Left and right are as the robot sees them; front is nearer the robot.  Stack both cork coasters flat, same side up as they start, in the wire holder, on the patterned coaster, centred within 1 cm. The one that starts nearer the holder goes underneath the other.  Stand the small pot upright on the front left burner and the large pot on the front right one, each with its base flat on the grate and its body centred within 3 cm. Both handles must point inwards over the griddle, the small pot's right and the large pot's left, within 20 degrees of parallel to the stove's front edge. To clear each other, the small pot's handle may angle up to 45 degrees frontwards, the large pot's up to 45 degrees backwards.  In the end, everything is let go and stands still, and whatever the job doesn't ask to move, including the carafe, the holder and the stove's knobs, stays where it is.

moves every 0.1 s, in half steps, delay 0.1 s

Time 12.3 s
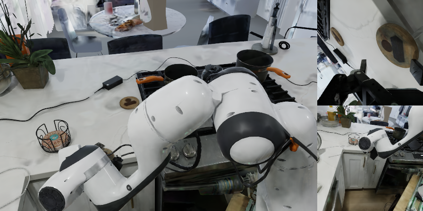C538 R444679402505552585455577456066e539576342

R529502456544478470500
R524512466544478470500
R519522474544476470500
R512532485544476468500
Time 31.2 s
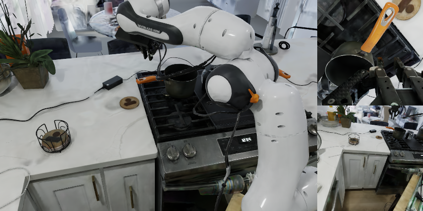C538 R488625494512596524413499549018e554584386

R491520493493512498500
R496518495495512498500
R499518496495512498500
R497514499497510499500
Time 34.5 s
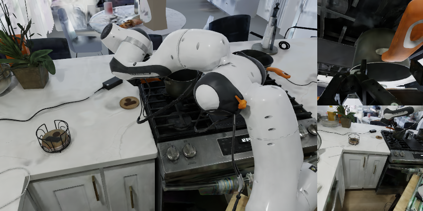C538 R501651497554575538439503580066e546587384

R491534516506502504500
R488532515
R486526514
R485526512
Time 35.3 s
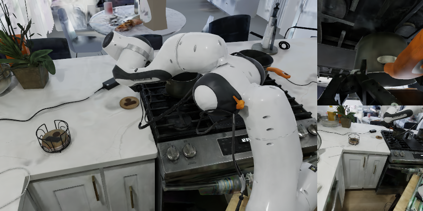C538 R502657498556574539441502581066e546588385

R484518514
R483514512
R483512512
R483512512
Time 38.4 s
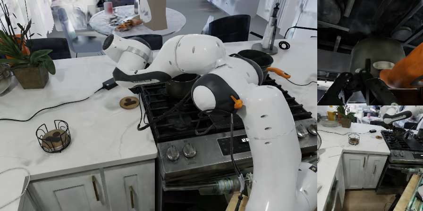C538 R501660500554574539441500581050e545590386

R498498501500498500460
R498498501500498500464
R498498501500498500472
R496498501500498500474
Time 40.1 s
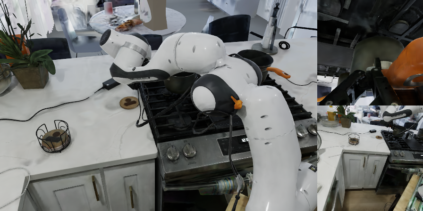C538 R500653500555573541440500580027e545590386

R504476501
R504486501
R504496501
R504502501
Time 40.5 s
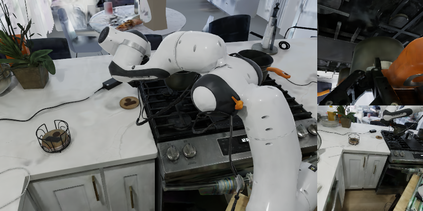C538 R500649500556571542440500580027e545589385

R503504501
R500506500
R500506500
R499506498
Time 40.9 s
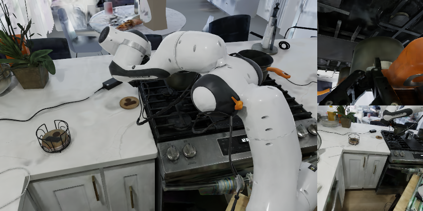C538 R501649500557571542440500580027e544589385

R499506498
R500506500
R500504500
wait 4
R506500492501492502490
R510498481501484502490
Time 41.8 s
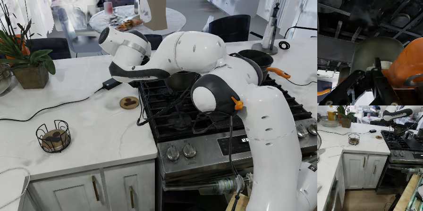C538 R501650499557571542440501580027e545588384

R525496462501468502490
R540490444501456502490
R555488426499448503490
R564486412498444501490
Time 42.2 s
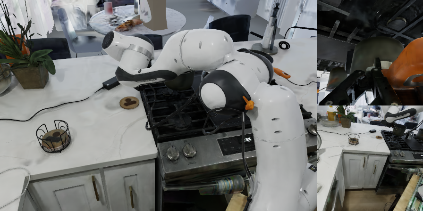C538 R501651497550571550429500571027e550582379

R569486406498442501490
R569488406500440500490
R568488410501440502490
R568488417501442502490
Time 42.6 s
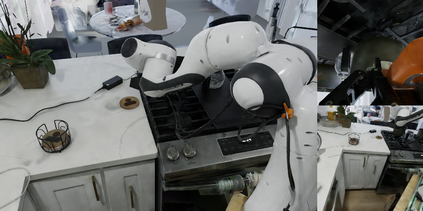C538 R509650488535572561412501548027e564570363

R571484424501442502490
R569480431503442503490
R565476439503442503490
R564474446504444505490
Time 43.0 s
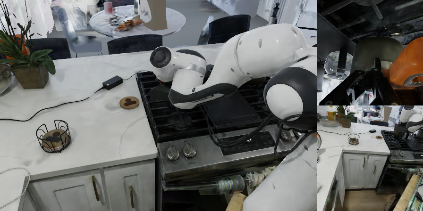C538 R518651479516573567402502521027e576564348

R562470453506444504490
R559468458506444504490
R558466465506444506490
R553464471505444507490
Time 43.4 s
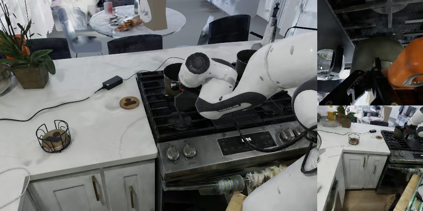C538 R529652472497573568400503492027e586564338

R546462475505444509490
R542460481505444509490
R537460485506444511490
R537458489506444511490
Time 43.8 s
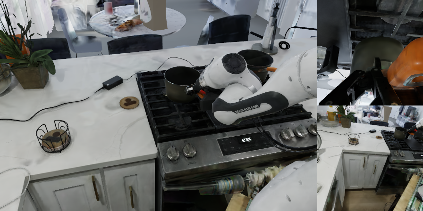C538 R538653468479575563407504464027e601566335

R534456494505444513490
R535456496505444513490
R534456499503444514490
R533452503503444514490
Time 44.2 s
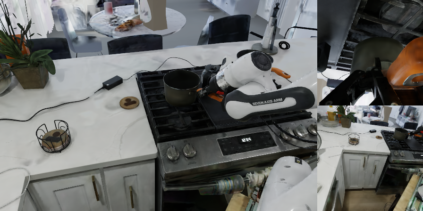C538 R545654466462575554421504439027e623575337

R532446512503444514490
R530442519503446516490
R528442526503446516490
R527444529503446516490
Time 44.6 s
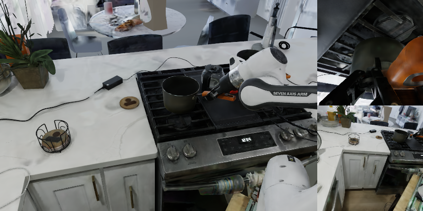C538 R550656464449577539442502418027e643590341

R524446532503446516490
R522448533502448516490
R518452534502450516490
R514454533502450516490
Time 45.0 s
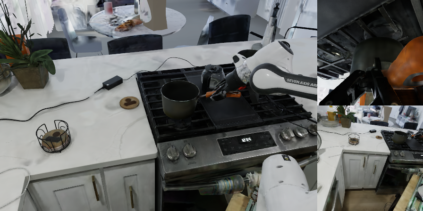C538 R553657464440577520468501405027e652603348

R512462534503464516490
R509470533503476514490
R508466529503488514490
R510472524500496513490
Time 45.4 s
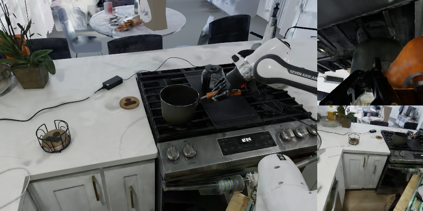C538 R554659466436576507489500401027e655610356

R511476519500502511490
R513480519499504509490
R513484519499504509490
R513486519498504507490
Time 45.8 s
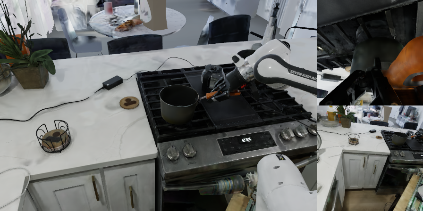C538 R553660466434575506492501400027e656613358

R510490518500504506490
R510494518499506504490
R510496518499506504490
R510498518499506504490
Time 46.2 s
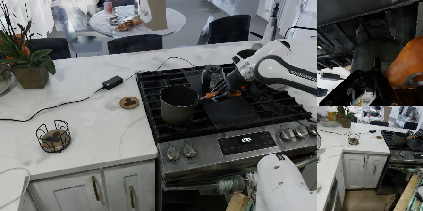C538 R554660466433574506492501400027e656614358

R510498518499506504490
R510496518499506503490
R510496518499506503490
R510494518499506503490
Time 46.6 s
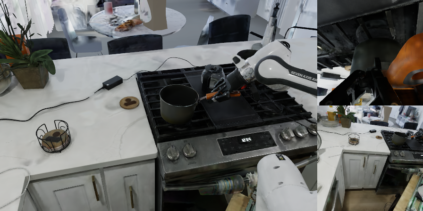C538 R554661466432573506492500400027e657614358

R510494518499506503490
R510494518499506503490
R510492518499506503490
R510492516
R510492516
R510492516
R510492516
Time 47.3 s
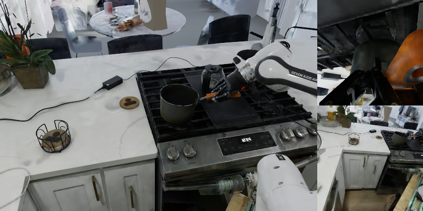C538 R554661467432573506491499400027e657615358

R509490514
R506490511
R502490506
R501492502
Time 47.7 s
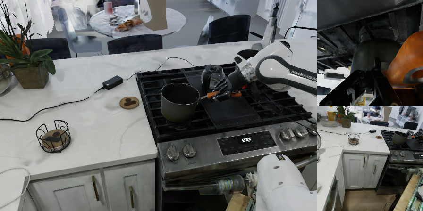C538 R555661468432573507489499401027e656614358

R498492501
R499494498
R499494498
R499494496
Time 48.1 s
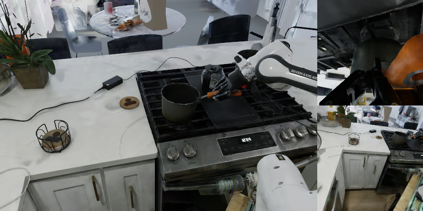C538 R555661469432573507489499401027e656613358

R499496496
R499496496
R499496496
R499496496500500500540
R499496496500500500540
R499496498500500500540
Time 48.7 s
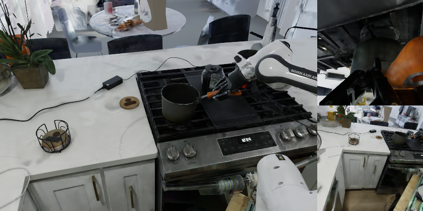C538 R555660469432573507489500401031e656613358

R501502497500500500531
R507496495498500501523
R509486497498500501515
R518458496499500496507
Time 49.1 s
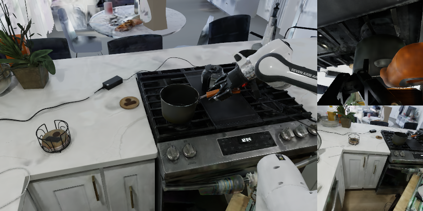C538 R554659469432573508489501401063e656613358

R525436493498500494500
R540404488495498479500
R555386487492500465500
R559384488491502456500
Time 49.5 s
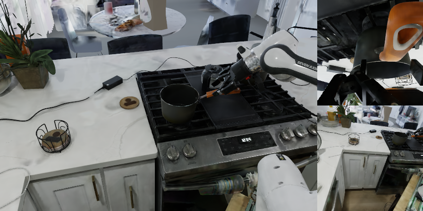C538 R557648469433574508490502400066e655610357

R559392492490504453500
R541434496491504461500
R528472501491504474500
R518498502492504484500
